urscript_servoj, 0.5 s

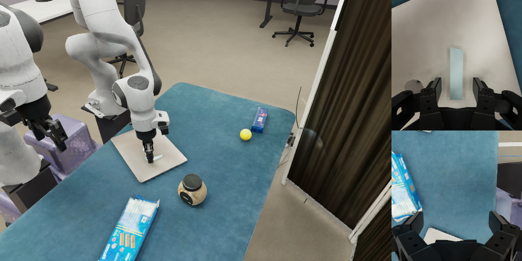R joints 0 -40 0 -153 1 113 45, 333 -242 302, 0 1 -100, -100 0 0, 85. L joints -42 13 14 -147 -10 160 -109, 402 50 38, 0 0 -100, 71 -71 0, 43. Camera 937 -493 782, -39 66 -64, 86 51 0
servoj([0.0073, -0.6979, 0.0040, -2.6699, 0.0140, 1.9669, 0.7929]) # right
rq_move(0) # right
servoj([-0.7405, 0.2343, 0.2468, -2.5648, -0.1825, 2.7907, -1.8944]) # left
rq_move(127) # left

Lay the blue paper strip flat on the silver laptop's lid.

servoj([-0.7686, -0.0165, 0.3072, -2.5710, -0.0016, 2.5571, -2.0245]) # left
